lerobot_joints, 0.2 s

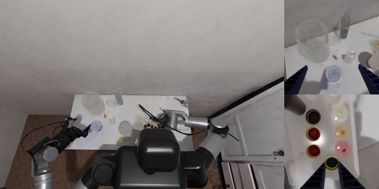R joints -62 -59 75 -122 -61 66 -79, 284 -114 20, 8 24 -97, 94 -34 -1, 26. L joints 65 51 70 -129 125 53 136, 245 418 291, 75 -31 -58, -38 -93 0, 103. Camera 47 31 1208, 40 1 -92, 1 -100 0
{"right_j1.pos": -61.7, "right_j2.pos": -58.7, "right_j3.pos": 74.9, "right_j4.pos": -121.8, "right_j5.pos": -60.8, "right_j6.pos": 65.5, "right_j7.pos": -79.2, "right_grip.pos": 25, "left_j1.pos": 64.9, "left_j2.pos": 50.6, "left_j3.pos": 69.7, "left_j4.pos": -129.5, "left_j5.pos": 125.1, "left_j6.pos": 52.9, "left_j7.pos": 135.6, "left_grip.pos": 100}

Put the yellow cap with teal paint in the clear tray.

{"right_j1.pos": -61.3, "right_j2.pos": -58.3, "right_j3.pos": 75.2, "right_j4.pos": -121.0, "right_j5.pos": -60.4, "right_j6.pos": 65.1, "right_j7.pos": -79.6, "right_grip.pos": 15, "left_j1.pos": 64.9, "left_j2.pos": 50.6, "left_j3.pos": 69.7, "left_j4.pos": -129.5, "left_j5.pos": 125.1, "left_j6.pos": 52.9, "left_j7.pos": 135.6, "left_grip.pos": 100}
